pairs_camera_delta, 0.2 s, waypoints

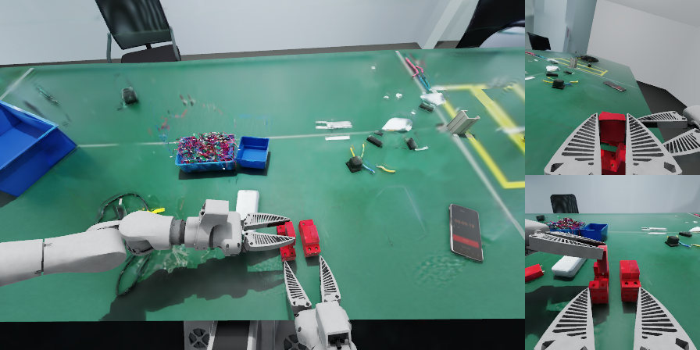R 104 225 524, -8 -46 89, 99 -13 3, 79. L 59 140 528, 98 4 19, 12 67 -73, 45. Camera 630, -5 -53 -85

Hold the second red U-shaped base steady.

R: position x=-7 y=-1 z=-1 rotation rx=+0.2 ry=+0.2 rz=-0.1 grip=+1 | L: position x=+0 y=+0 z=+0 rotation rx=+0.0 ry=+0.0 rz=+0.1 grip=-10
